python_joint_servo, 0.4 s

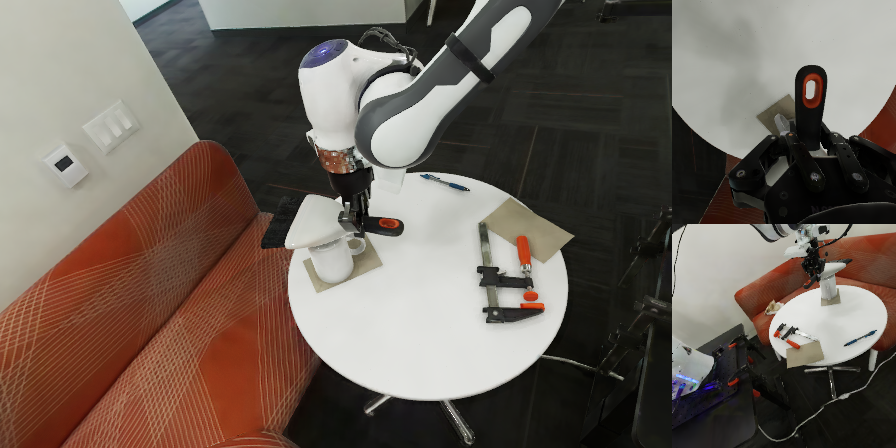R joints -10 48 27 -90 -27 132 10, 681 143 159, -1 -1 -100, -27 96 -1, 36. Camera 364 535 703, 49 -50 -72, -83 -53 -19
arm.servo_j([-0.181, 0.843, 0.472, -1.563, -0.471, 2.299, 0.174])
arm.gripper.move(0.036)

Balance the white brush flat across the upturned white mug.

arm.servo_j([-0.178, 0.868, 0.460, -1.565, -0.481, 2.328, 0.177])
arm.gripper.move(0.000)
